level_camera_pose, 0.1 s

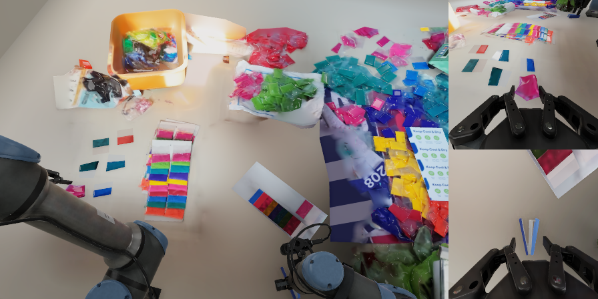R 208 969 68, 0 100 -1, 98 0 20, 64. L -538 971 359, 74 66 15, 19 0 -98, 57. Camera 996, 0 88 47, 100 0 0
R552742267500600499598500520064 L365743340574566515519500402057

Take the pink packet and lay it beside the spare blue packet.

R552743267500600499598500520063 L365743340574565515520500402017
